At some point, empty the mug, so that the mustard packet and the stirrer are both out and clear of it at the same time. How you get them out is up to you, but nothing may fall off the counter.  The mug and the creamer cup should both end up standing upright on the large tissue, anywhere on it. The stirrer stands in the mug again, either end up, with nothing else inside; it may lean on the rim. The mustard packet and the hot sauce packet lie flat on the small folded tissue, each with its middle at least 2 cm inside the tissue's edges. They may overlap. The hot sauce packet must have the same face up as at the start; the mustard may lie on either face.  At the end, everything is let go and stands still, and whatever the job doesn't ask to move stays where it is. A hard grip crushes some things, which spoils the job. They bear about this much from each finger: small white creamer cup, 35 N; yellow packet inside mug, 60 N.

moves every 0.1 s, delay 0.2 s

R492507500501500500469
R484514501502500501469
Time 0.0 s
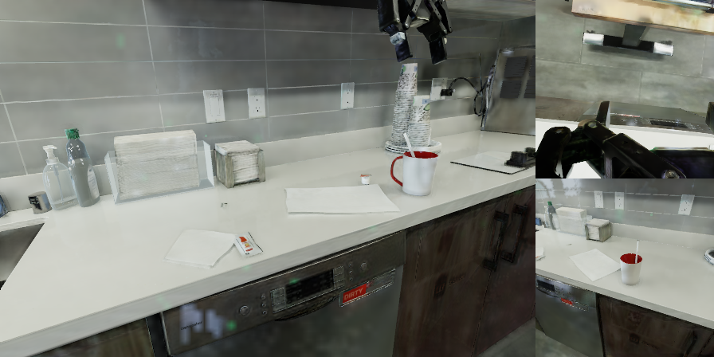C518 R563494370514595471414497450088e597430279

R467529501504501502471
R453541501505502503482
R440552500506503503492
R434557500507504504500
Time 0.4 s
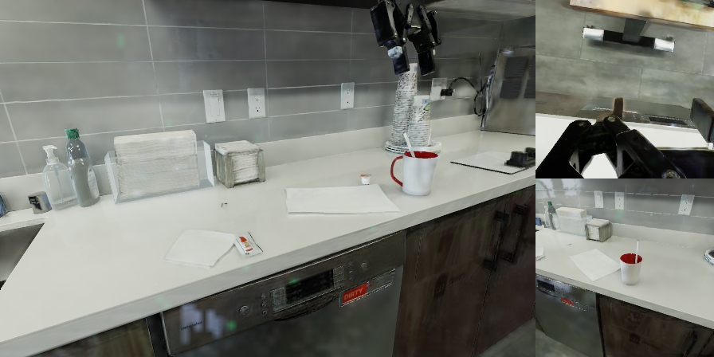C518 R559498371513596473414497449061e596430279

R432560500507504504500
R432560500507504504500
R432560500507505504500
R432559500507505504500
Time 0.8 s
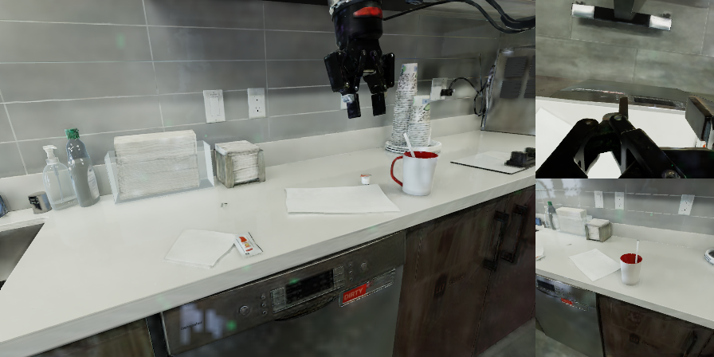C518 R540515372510598481414499449057e593430282

R432559501507505505500
R432559501507505505500
R432559501507504505500
R433559502507504504500
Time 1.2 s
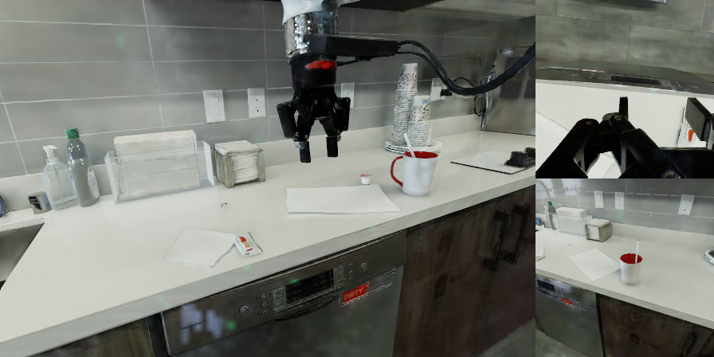C518 R520533372506599489413500451057e587431289

R440553503506504503500
R447548505506503502500
R459536507505503501500
R467526508505502500500
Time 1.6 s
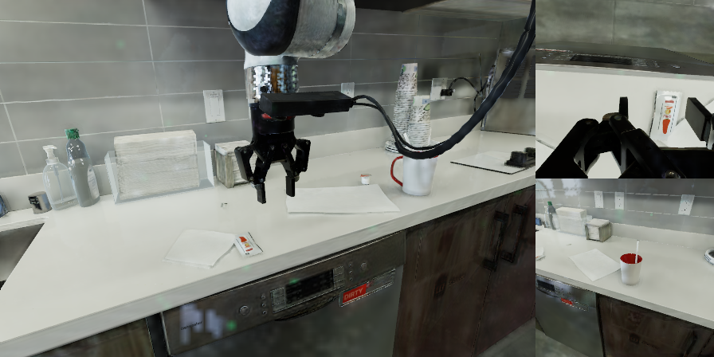C518 R501550371501600495411498454057e579433298

R479513508503502500500
R487505507502502500500
R493499506
R496497505
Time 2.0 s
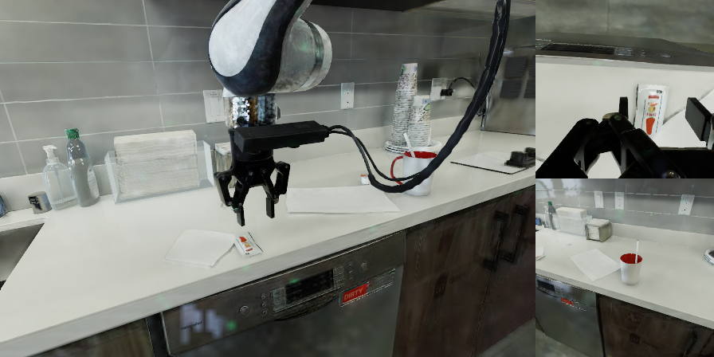C518 R492559372500600498411499454057e573436304

R497498505
R498498504
R498499503
R499500502
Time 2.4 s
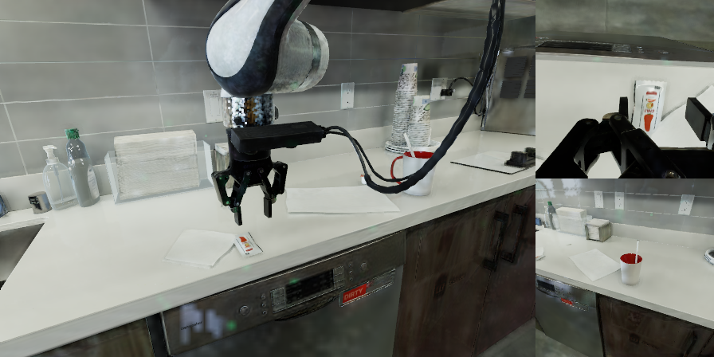C518 R491558373499600499411499455057e573437305

hold
hold
hold
hold
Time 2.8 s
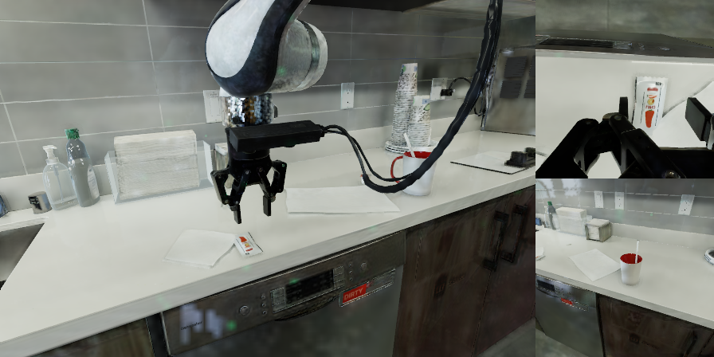C518 R491558373500600500410500456057e573437305

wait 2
R498508502500501500500
R495516504500503500500
R494532506500504500500
R492544507500504500500
R494546506
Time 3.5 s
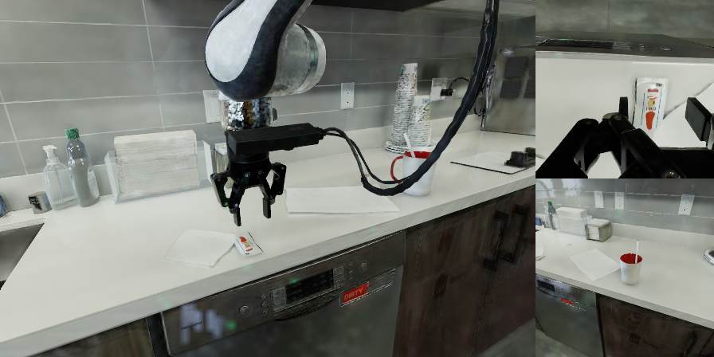C518 R491560374500600500410500457057e572438307

R495542505
R497532505
R498523505
R499512505
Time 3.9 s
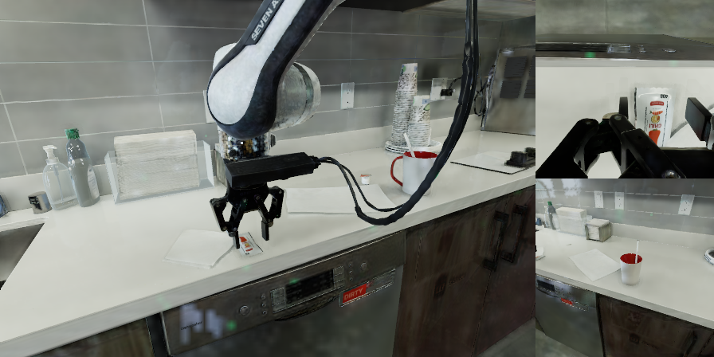C518 R489573374501600499409500459057e567442313

R499505505
R500501504
R500499504
R501500503
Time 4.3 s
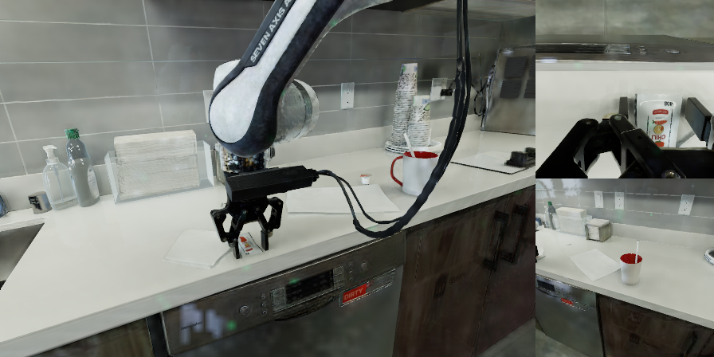C518 R489577374501600498409500460057e566444315

R501500503
R501500503
hold
hold
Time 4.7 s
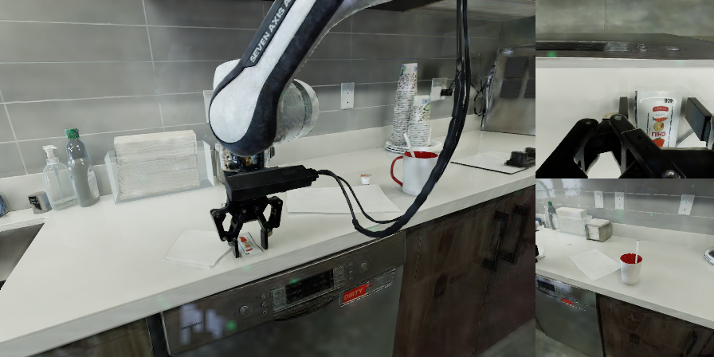C518 R489577375500600499408500460057e565444315

hold
hold
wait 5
R501500499500499500460
R501500499500499500460
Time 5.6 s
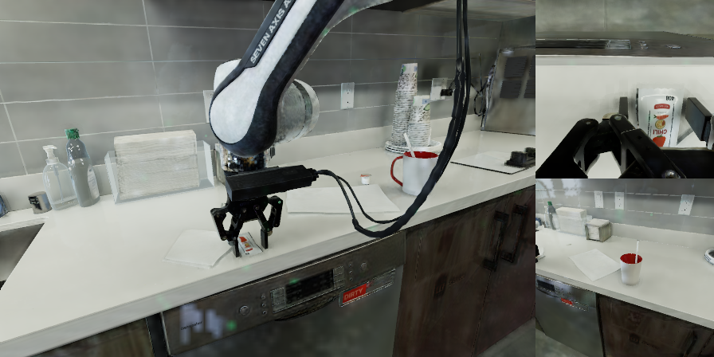C518 R489577376500600500408500460057e565444315

R501500499500499500460
R502498498500500500460
R502498498500500500460
R502498498500500500460
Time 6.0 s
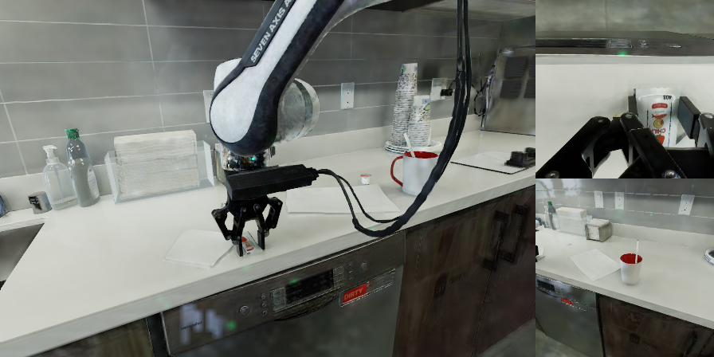C518 R489577376500600500408500460042e565444315

R502498498500500500460
R502498498
R502498498
R502498498
R501499498
R501499499
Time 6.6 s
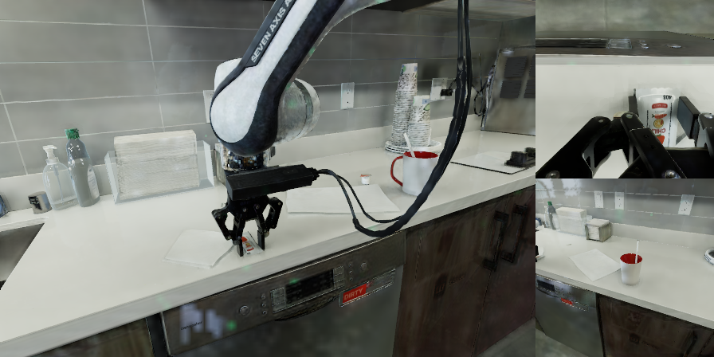C518 R489577376500600500408500460041e566444315

R500498500
R499498500
hold
hold
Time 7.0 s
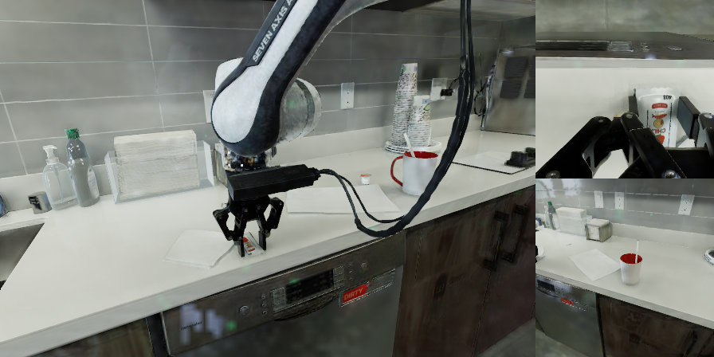C518 R489577375500600500408500460041e566443315

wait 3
R499490500
R499480500
R498470499500497500490
R498462498499495500490
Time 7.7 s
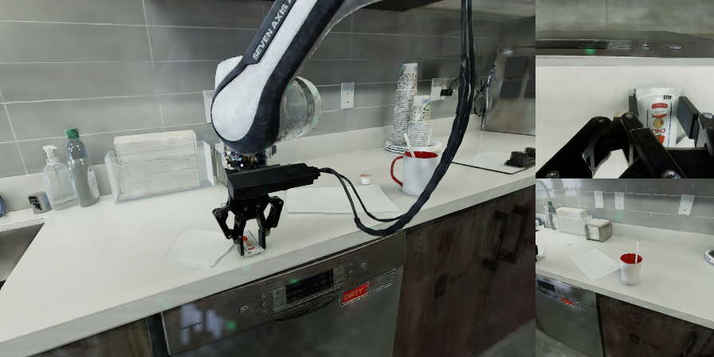C518 R489576376500600500408500460041e566443314

R495468497498486499490
R492476497497478499490
R486488498497467499490
R481496500497459499490
